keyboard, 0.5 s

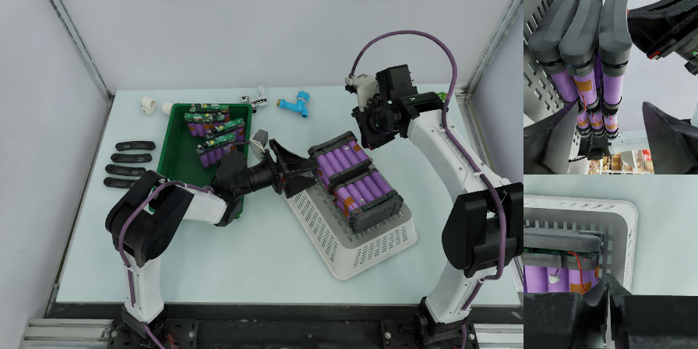R 206 778 584, -28 82 50, 87 -1 50, 0. L 70 790 509, 92 3 38, 3 -100 0, 67. Camera 963, -5 84 54, 100 6 0

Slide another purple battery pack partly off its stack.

R> a24 s15
